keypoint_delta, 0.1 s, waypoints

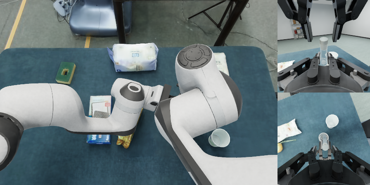R 199 643 215, 28 96 -2, -30 7 -95, 46. L 211 711 213, 95 14 -29, -30 6 -95, 20. Camera 868, -1 92 39, 100 1 0

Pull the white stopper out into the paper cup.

R501500496488503465510497535 L501501501502499509496500492
